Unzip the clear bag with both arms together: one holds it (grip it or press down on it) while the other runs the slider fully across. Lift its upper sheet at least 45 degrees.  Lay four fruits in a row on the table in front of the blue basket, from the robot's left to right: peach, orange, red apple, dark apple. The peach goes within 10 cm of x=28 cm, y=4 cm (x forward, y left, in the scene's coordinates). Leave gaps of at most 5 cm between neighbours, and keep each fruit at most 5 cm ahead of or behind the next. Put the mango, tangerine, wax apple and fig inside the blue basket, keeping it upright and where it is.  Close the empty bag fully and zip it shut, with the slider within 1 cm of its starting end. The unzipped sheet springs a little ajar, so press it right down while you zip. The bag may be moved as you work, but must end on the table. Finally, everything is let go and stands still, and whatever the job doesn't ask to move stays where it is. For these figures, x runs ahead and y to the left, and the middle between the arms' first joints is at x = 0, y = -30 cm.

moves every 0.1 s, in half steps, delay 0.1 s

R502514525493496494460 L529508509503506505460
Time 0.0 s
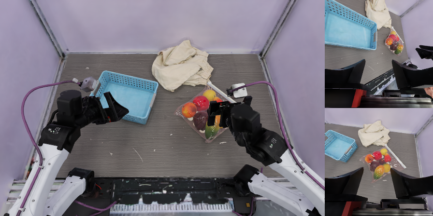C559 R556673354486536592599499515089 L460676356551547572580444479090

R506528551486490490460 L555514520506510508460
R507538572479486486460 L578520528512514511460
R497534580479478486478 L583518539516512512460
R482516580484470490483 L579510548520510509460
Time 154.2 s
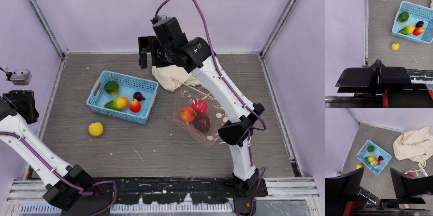C559 R497649393458560568590524535088 L394662344493573568600506504000

R577488498488500505500
R588494501484498506500
R577490498488500505500
R577500498487500503500
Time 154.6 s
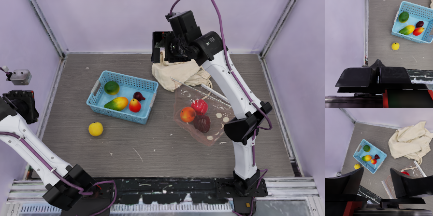C559 R508650398459563566591528530088 L394662344493573568600506504000

R570512491483498502500
R577520490479496503500
R565512487485498502500
R567518486483498502500
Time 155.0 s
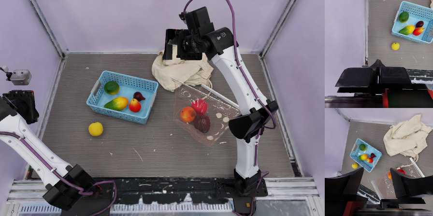C559 R516654401459568561591531527088 L394662344493573568600506504000

R561526478481496501500
R567530478479496503500
R557520477483498502500
R558524473483498502500
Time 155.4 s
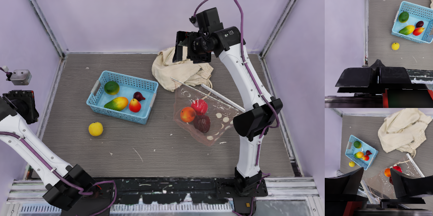C559 R527662403461574554592533521088 L394662344493573568600506504000

R552530465483496502500
R559544463479494501500
R547524470485496502500
R547526470487498501500
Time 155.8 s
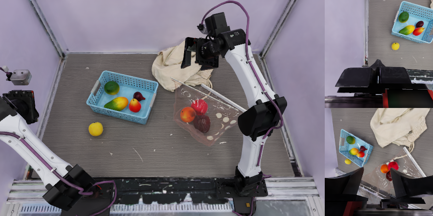C559 R535671402462580546593534517088 L394662344493573568600506504000

R542532463485496501500
R546552454480496499500
R538532464487496501500
R538532464489496501500
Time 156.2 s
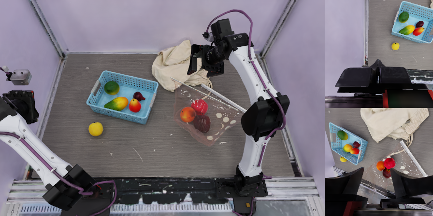C559 R542680399464586537593534513088 L394662344493573568600506504000

R534532461491496502500
R536542455487496501500
R528528464492496500500
R526532463492496500500
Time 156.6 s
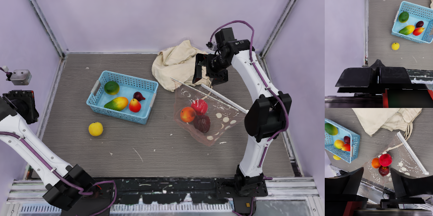C559 R547689395466589530594533510088 L394662344493573568600506504000

R522540460492496500500
R524552452488496497500
R522536460490498498500
R514528470494498499500
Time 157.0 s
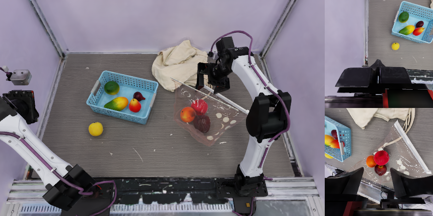C559 R550699390468592522595531509088 L394662344493573568600506504000

R510522478496498499500
R508526475495498497500
R508524475493500496500
R508522477493500496500
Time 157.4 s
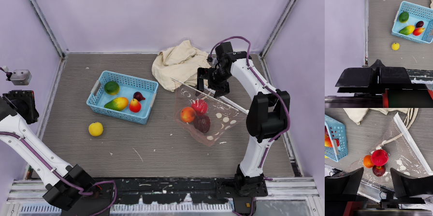C559 R551703389468592521595531509088 L394662344493573568600506504000

R508522477493500496500
R508526477491500496500
R508528475489500495500
R508528475489500495500
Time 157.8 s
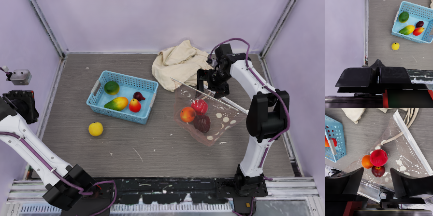C559 R551705389469593520595530509088 L394662344493573568600506504000

R508532475487500495500
R508530475489500495500
R508528477489500495500
R508522477491500496500
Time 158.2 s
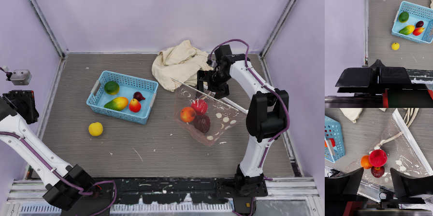C559 R551706389469593519595530508088 L394662344493573568600506504000

R507518479491500496500
R508518477491500496500
R508518477491500496500
R507516479490500498500
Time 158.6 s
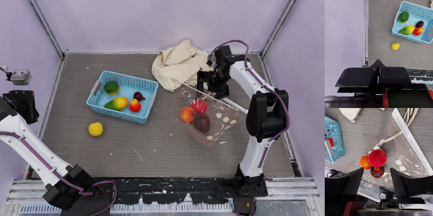C559 R551707388470594519595529508088 L394662344493573568600506504000

R503508486494500499500
R502502490
R500502490
R502502492
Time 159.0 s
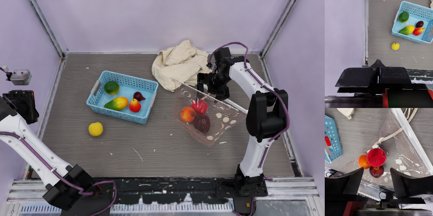C559 R552709387471594517596528507088 L394662344493573568600506504000

R501500494
hold
hold
hold
